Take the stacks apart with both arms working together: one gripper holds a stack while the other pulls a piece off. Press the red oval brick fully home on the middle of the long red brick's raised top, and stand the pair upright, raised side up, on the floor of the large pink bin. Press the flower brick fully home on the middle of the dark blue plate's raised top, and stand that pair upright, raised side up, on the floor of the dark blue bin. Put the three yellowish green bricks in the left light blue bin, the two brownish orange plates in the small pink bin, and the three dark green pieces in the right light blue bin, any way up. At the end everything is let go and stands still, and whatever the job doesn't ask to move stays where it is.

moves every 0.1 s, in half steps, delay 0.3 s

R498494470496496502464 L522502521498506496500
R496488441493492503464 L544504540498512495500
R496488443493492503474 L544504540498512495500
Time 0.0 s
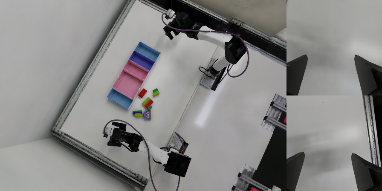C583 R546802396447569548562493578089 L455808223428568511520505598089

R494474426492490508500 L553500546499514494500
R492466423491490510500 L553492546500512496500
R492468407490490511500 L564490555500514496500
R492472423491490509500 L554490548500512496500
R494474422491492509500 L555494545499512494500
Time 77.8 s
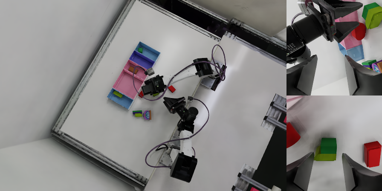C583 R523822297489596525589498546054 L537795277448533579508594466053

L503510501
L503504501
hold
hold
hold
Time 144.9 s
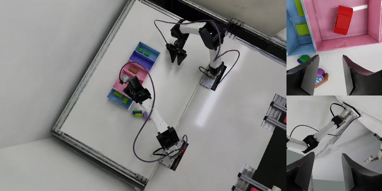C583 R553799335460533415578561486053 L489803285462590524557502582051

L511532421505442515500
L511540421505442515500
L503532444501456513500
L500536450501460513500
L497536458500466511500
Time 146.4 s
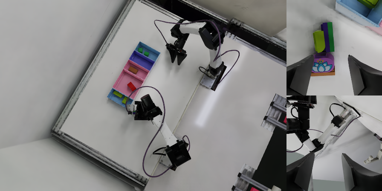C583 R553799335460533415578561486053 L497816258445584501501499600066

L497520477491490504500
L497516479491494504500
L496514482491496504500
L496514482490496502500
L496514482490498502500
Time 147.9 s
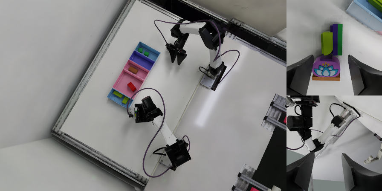C583 R553799335460533415578561486053 L497819254442582496494501600066

L496510500
L487520501499500498500
L479532503
L472538506500498500500
L473528508
L474522510
L475516513505502502500
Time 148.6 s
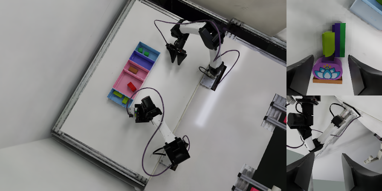C583 R553799335460533415578561486053 L497823253444582493493504600066

L476516511505502502500
L478516510505504502500
L483510510505504502500
L483508510505504502500
L483510510505504502500
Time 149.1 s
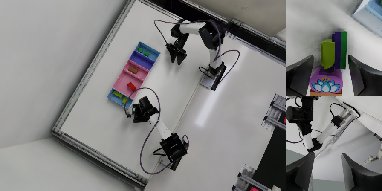C583 R553799335460533415578561486053 L493827253444582491492505600066

L482514508
L484512507
L485506511
L488502512506502499500
L490498511506502499500
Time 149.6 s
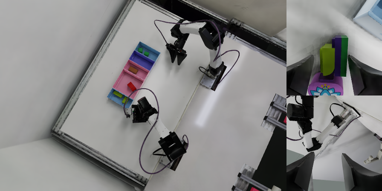C583 R553799335460533415578561486053 L491830253443582492492505600066

L491498510
L494498511
L494498511506504499500
L494498511
L495498509
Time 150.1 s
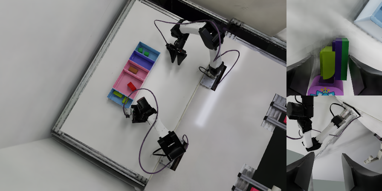C583 R553799335460533415578561486053 L491831253443582492492504600066

L498500505
hold
hold
hold
hold
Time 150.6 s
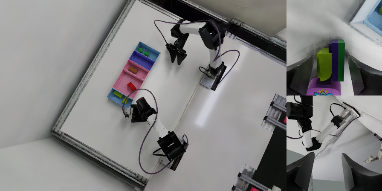C583 R553799335460533415578561486053 L490830254443582495494502600066

hold
L501500497497498499466
L501500497497498499466
L501500497498498501476
L502500499499498498492
L502500499499498498492
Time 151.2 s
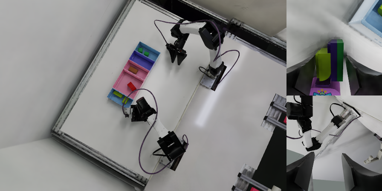C583 R553799335460533415578561486053 L490830254443582495494502600041

L502500499499498498492
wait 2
L502470499
L502442499
L506416513501506502490
L507394530506514504490
L519406553510528507490
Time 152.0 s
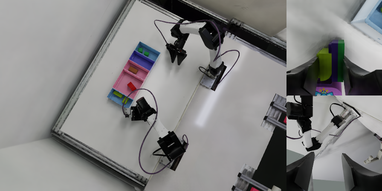C583 R553799335460533415578561486053 L491830253445583492493505600041

L535432570509542505490
L548460579506554504490
L553472584505558502490
L546470589509558505490
L542468600511558506490
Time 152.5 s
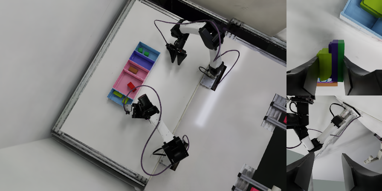C583 R553799335460533415578561486053 L495819259444583500507505600041

L539468607514560507490
L541472611514560507490
L542488608513560505490
L538500601513556505490
L529498585513546505490
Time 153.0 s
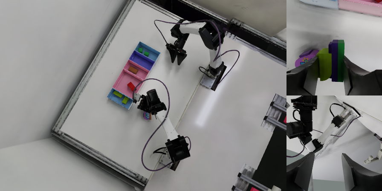C583 R553799335460533415578561486053 L505818270448584515535506593041

L518502575516536506490
L512502567518528505490
L510506561518524505490
L511508554515522504490
L509502544513518505490
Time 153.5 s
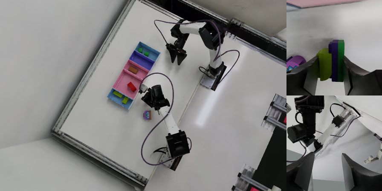C583 R553799335460533415578561486053 L511822281454585528559505581041

L506504534511514504490
L504504529511510504490
L502510525511508504490
L503512523511508504490
L504514520511508504490
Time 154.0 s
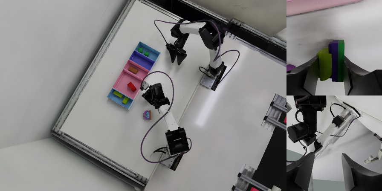C583 R553799335460533415578561486053 L512824285456584532563504577041

L504510518508508503490
L504504520508508503490
L504498520510508502490
L504496520511508504490
L504494520511508504490
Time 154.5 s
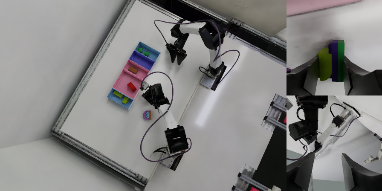C583 R553799335460533415578561486053 L512827285456584533564503577041

L504494518509508505490
L503494516508506503490
L502492514508504503490
L500494509
L500494504
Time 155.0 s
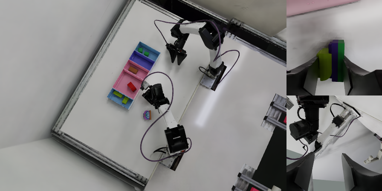C583 R553799335460533415578561486053 L512828286456583535565503576041

L499494503
L500492500
L500494500
L500494500
L500494500
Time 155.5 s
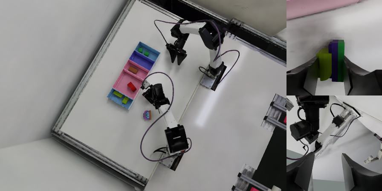C583 R553799335460533415578561486053 L513828288456581537566502575041

L500494500
L500494500
L500494500
hold
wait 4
R501494493505494506534 L499506498
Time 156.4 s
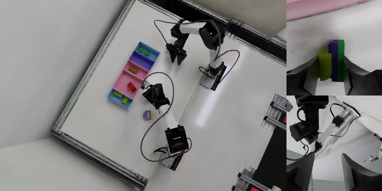C583 R553799335460533415578561486053 L513827288456581538566501575041

R502488486512488512534 L500512500
R505480476521478522524 L500516500
R506472469529472531500 L500522500
R508462468535466539500 L500522500
R509458470538466542500 L500520500
R506464473538464542500 L499518503499500498520
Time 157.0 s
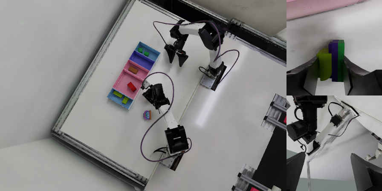C583 R553798332463534414577563491086 L513827288456581538566501575041

R505472472538464542500 L500518500499500498520
R500484471538464542500 L500518500499500498517
R496490471538464542500 L500518500
R489496474539464544500 L500490500
R481500478541464548500 L500462496
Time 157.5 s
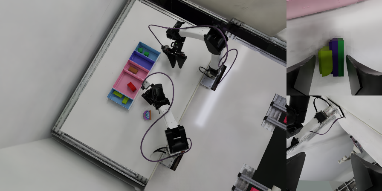C583 R554792325473543414560577520086 L513827288456581538566501575060

R478502481539466548500 L503434483499502494500
R477504484539470548500 L505406476503506488500
R478502490534476542500 L503394483510506487500
R473504492532476543500 L507396471513510481500
R470506491532474543500 L512412453511514475500
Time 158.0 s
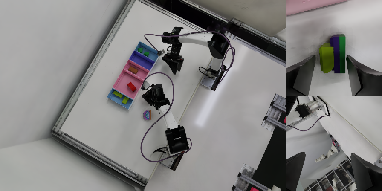C583 R553792318482553417539581543086 L515825285459583537567501574060

R470508491531476541500 L517434444506518473500
R467506490532476543500 L524440435506520469500
R465504489531476545500 L533450426504524465500
R464504494530478543500 L536462427502522466500
R464506492530476543500 L539454426504524465493
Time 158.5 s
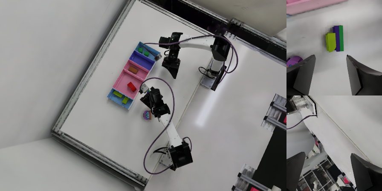C583 R551794313486561422520579558086 L514807280470582548569484570060

R461508491531474545500 L542448427506526464493
R462504493528476542500 L542454431506526464494
R457506491528476544500 L543448429508526464500
R454508490529476546500 L545442430510528463500
R453506492528478544500 L543442439511526465500
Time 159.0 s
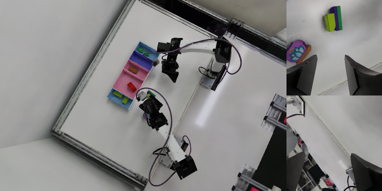C583 R548797309488568428500573569086 L517798268489583554571468563053

R448510486530474548500 L540432443514526468500
R443514486534470551500 L541426449517526469500
R439520481535468554500 L536438462514522476500
R436522478536466556500 L531454477512518484500
R429528479536466556500 L529466491509516490500
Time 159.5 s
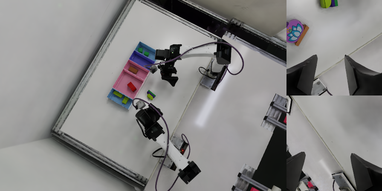C583 R544800304487575435479562576086 L520792256510582557568453556053

R426536481536466556500 L523472498508512494500
R419548479538466555500 L515474500507508497500
R416556478536468552500 L512474501507506497500
R427550489528478542500 L508476503508506499500
R431546491523480538500 L505482502506504499500
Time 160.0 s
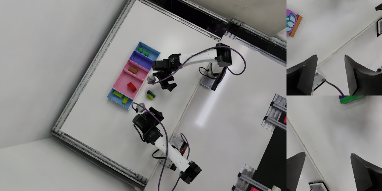C583 R538805297482582445450540577086 L523789253518579558567447552053

R433536497521484537500 L503492501
R433532492521482537500
R440528487519482533500
R450520491515488528500
R453516497513490525500
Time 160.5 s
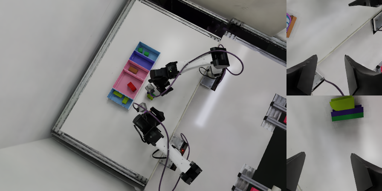C583 R531813294477585452436524573086 L524786253520577560569445547053

R456514500511492524500
R457516497511492524500
R458516495511490524500
R457516493511490524500
R460516494510492522500
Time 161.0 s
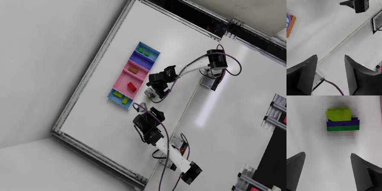C583 R527817292474586456429514570086 L524786253520577560569445547053

R463512497509494520500
R468506501507496516500
R470502502505498517500
R472502501505498515500
R472502501504498514500
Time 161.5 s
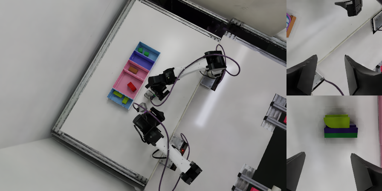C583 R525819290472586458426508567086 L524786253520577560569445547053

R476502500503498512500
R480500500502498510500
R487498499501500506500
R493498499
hold
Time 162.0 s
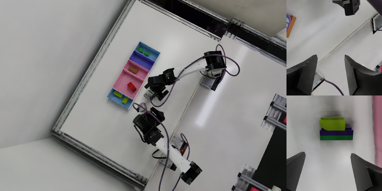C583 R523820291468586459425504566086 L524786254520577560569445547053

hold
R504500500
R504502500
R504502500
hold
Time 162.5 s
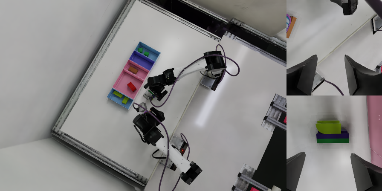C583 R521820291466585460425501566086 L524786254520577561569445547053

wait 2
R497506499
R490512498
R482520495500500496500
R473526492
R464520488
R460510485497500503500
R461502482496500506500
R461496482495500509500
R466496482495500509500
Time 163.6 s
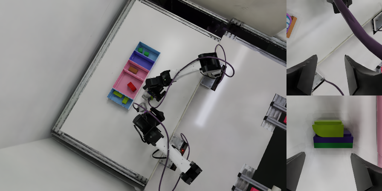C583 R521827291471588461425505566086 L524786254520577560569445547053

R468494482495502509500
R468494482497502508500
R465494481495502509500
R467492484497502508500
R471490489497502508500
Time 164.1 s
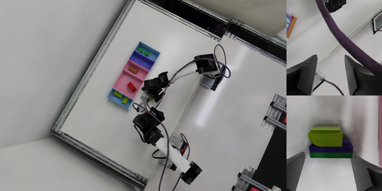C583 R519831289472588461425505565086 L524786254520577560569445547053

R476490491496502506500
R479490492498504505500
R480490494498504505500
R480490494498502505500
R480490494
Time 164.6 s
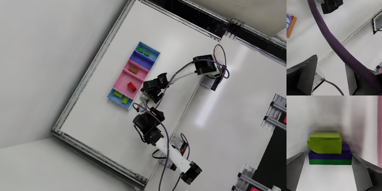C583 R517832288471587460424504565086 L524786254520577560569445547053

R482490495
R488490497
R492490497
R495492498
R496494500
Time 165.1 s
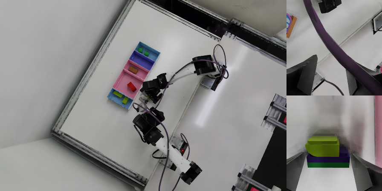C583 R515831287470586460425504566086 L524786254520577560569445547053

R498496501
hold
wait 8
R500498500500500500466
R500498500500500500466
R500498500500500500476
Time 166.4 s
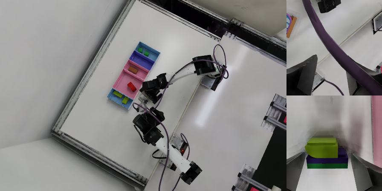C583 R515831287469586460425504566086 L524786254520577560569445547053

R500498500500500500490
R500498500500500500490
R500498500500500500490
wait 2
R501480497497500503490
R501460497495500509490
R502446490488498523490
R504434485481494535490
R506436480474492544490
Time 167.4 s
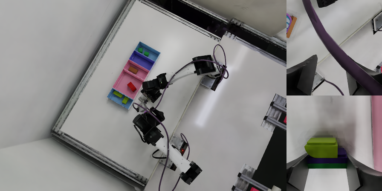C583 R515831287468586460425503566063 L524786254520577560569445547053

R499440472469490549490
R490444467468490551490
R487440466467490554490
R485434465466490557490
R485428465465488559490
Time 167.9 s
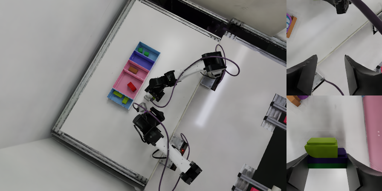C583 R517822285453573450423494564063 L524786254520577560569445547053

R485422465465488559490 L493506514
R486418464464488562490 L485512531
R489416465464488562490 L472520554
R492416468465488559490 L461520570
R493424475472490550490 L464506562504500505500
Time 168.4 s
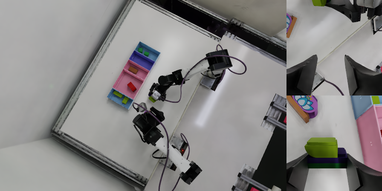C583 R517815281438549438424482562063 L524787254521578560568445548053

R493436479477492541490 L460492564509498509500
R499454483482494532490 L463486560509498511500
R503472488486494524490 L465486559509500511500
R507490490488494516490 L469490553509500509500
R509500491491494509490 L474488540508500508500
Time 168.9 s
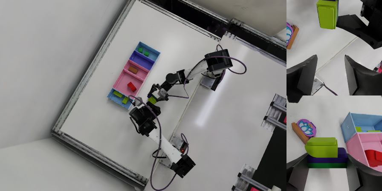C583 R515803277431521431428471563063 L519793263523579557566444550053

R510508493494496505490 L479484536508500508500
R511512495 L481482535508502508500
R510516498 L481482535509502509500
R510520498 L481484535508502508500
R512522497 L481484535508500508500
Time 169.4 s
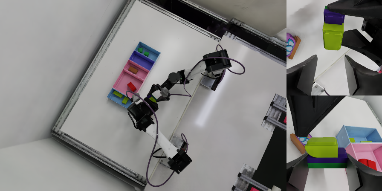C583 R514800276430512429430467563063 L516795268522579558566444550053

R510522498 L481484535508500508500
R507512497 L484482529508500508500
L486480524506502508500
L487478521506502508500
L489478520506502508500
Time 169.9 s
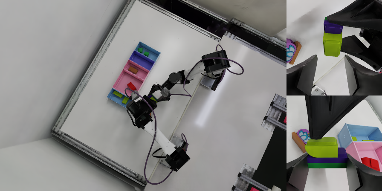C583 R516803276431513429429469563063 L515796271522578558566444550053

L492480517505502506500
L493482514505502506500
L493484514505500506500
L497490508
L497496503
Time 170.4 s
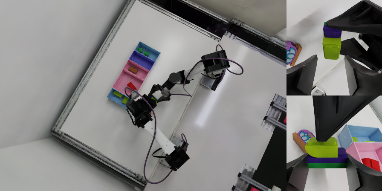C583 R516802276431512428429469563063 L514795273521578559567445549053

L497496503
L496496502
L498496501
L498496501
hold
